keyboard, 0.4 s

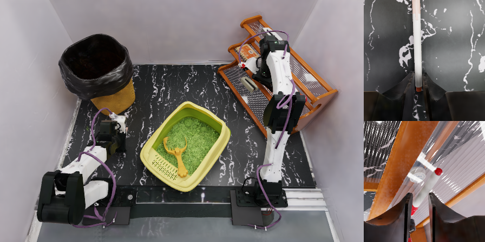R 396 786 635, 22 96 15, 57 -25 78, 22. L -282 938 421, 5 81 58, 100 0 -9, 12. Camera 956, -1 86 50, 100 1 0

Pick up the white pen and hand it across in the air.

R> x22 L> x12
